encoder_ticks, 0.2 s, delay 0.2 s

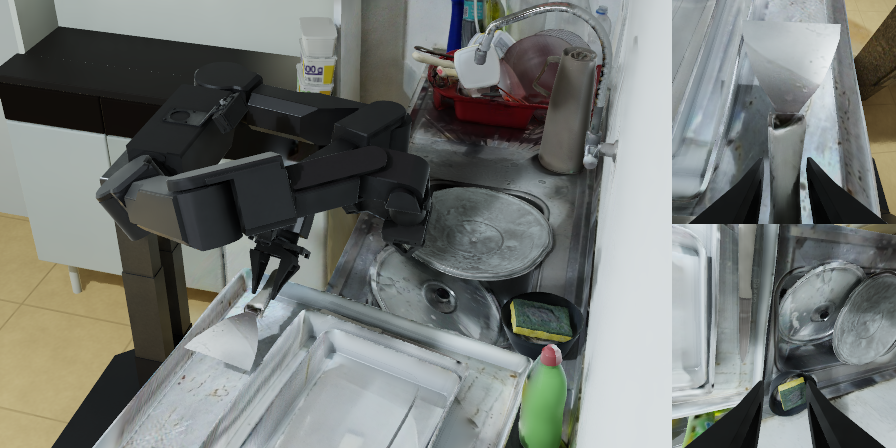R joints -126 39 115 -79 42 33 -83, 603 -218 257, -3 34 -94, -2 94 34, 33. L joints 88 6 -85 103 93 15 -49, 362 -260 134, -12 -70 -70, -99 8 9, 33. Torso joints 100. Base. Camera 830 -1436 1181, -22 78 -58, 96 28 0
613,2494,3359,1146,2529,2422,1100,33,3049,2118,1076,3224,3105,2221,1494,33,100,0,0,2048

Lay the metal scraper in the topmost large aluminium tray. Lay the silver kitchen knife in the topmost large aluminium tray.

613,2494,3359,1146,2529,2422,1100,34,3049,2126,1080,3224,3105,2221,1494,0,100,0,0,2048
